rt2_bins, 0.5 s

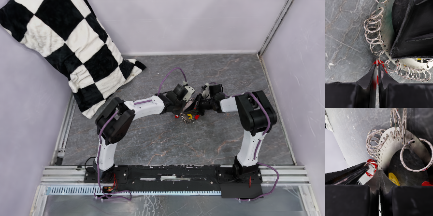R 332 -81 16, 27 79 -56, -18 -53 -83, 0. L 330 -41 32, 45 -38 -81, -66 -75 -2, 1. Camera -167 14 956, 48 3 -88, 1 -100 -3

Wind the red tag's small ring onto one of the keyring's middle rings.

0 128 128 128 128 127 128 255 127 125 128 128 128 128 255
